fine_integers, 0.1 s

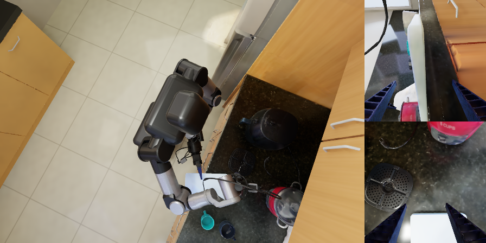R 484 -197 129, 45 18 -87, 37 -93 0, 75. L 273 -250 3, 53 -85 -6, -1 6 -100, 103. Camera 129 -209 1353, -8 17 -98, 91 41 0
48412,-19654,12942,-28981,-5500,-7516,7473,27286,-25015,281,-5350,19623,-18373,10340

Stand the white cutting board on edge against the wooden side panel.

48426,-19648,12950,-28989,-5486,-7532,7466,27492,-25476,580,-5576,19113,-18722,10340
